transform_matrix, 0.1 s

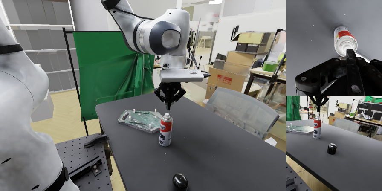R 440 130 201, 0 0 -100, -94 34 0, 0. Camera 152 -287 491, 35 83 -43, 92 -39 0
matrix: -0.342 -0.940 -0.001 0.440 -0.940 0.342 0.001 0.130 -0.001 0.001 -1.000 0.201; gripper: 0.000

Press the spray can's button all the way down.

matrix: -0.342 -0.940 -0.002 0.442 -0.940 0.342 0.002 0.130 -0.001 0.002 -1.000 0.194
